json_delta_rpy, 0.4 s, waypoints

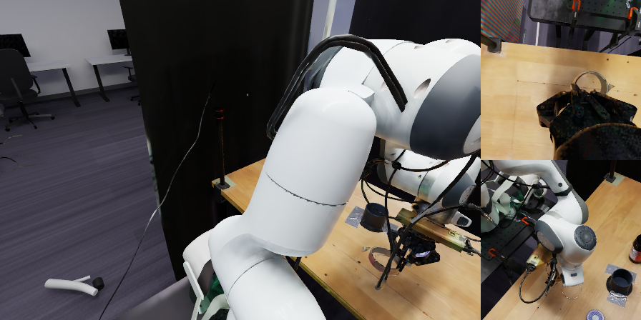R 466 -63 100, -33 -6 -94, -18 98 0, 4. Camera -148 -168 722, 47 71 -53, 83 -55 0

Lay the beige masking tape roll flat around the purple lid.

{"arm": {"position": {"x": 178.4, "y": -23.9, "z": -14.7}, "rotation": {"roll": 0.7, "pitch": -3.7, "yaw": -8.3}, "grip": 0.00}}
